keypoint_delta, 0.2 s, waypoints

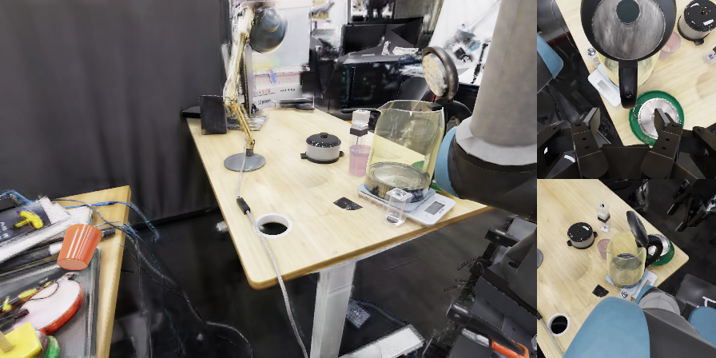R 488 66 590, -38 93 3, 10 0 99, 62. Camera 394, -1 48 88, 100 2 0

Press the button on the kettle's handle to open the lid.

R503494500498500477503500523
